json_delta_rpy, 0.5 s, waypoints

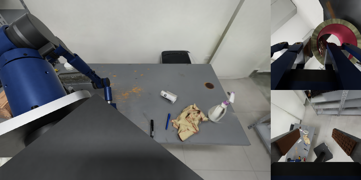R 254 -503 769, 59 2 -81, -51 -76 -39, 75. L 124 338 89, -59 -68 -44, 74 -22 -64, 19. Base. Head 40 51. Camera 6 39 871, 47 41 -78, 65 -76 -1

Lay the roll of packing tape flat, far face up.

{"right": {"position": {"x": 0.0, "y": -0.1, "z": 0.0}, "rotation": {"roll": 0.1, "pitch": 0.1, "yaw": 0.0}}, "left": {"position": {"x": 1.4, "y": 2.5, "z": 31.4}, "rotation": {"roll": 0.9, "pitch": 0.1, "yaw": -1.4}, "grip": 0.00}, "head": {"pan": -0.1, "tilt": 0.1}}
